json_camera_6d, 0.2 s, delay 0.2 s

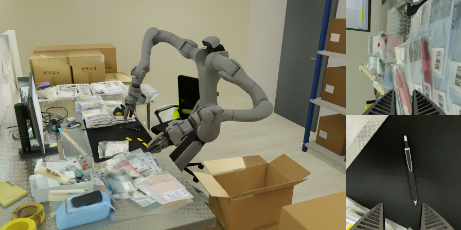R -314 12 2163, -28 86 43, -46 27 -84, 54. L -115 172 1586, -85 52 -14, 39 77 50, 24. Base. Camera 841, 0 -94 -34
{"right": {"position": [-0.314, 0.012, 2.163], "rotation": [0.840, 0.435, -0.323, -0.465, 0.272, -0.843], "gripper": 0.054}, "left": {"position": [-0.115, 0.172, 1.586], "rotation": [-0.366, -0.371, 0.853, 0.389, 0.772, 0.503], "gripper": 0.024}, "base": [0.000, 0.000, 0.000]}

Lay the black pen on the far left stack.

{"right": {"position": [-0.307, 0.032, 2.155], "rotation": [0.876, 0.425, -0.227, -0.374, 0.304, -0.876], "gripper": 0.054}, "left": {"position": [-0.115, 0.172, 1.586], "rotation": [-0.366, -0.371, 0.853, 0.388, 0.773, 0.502], "gripper": 0.026}, "base": [0.000, 0.000, 0.000]}
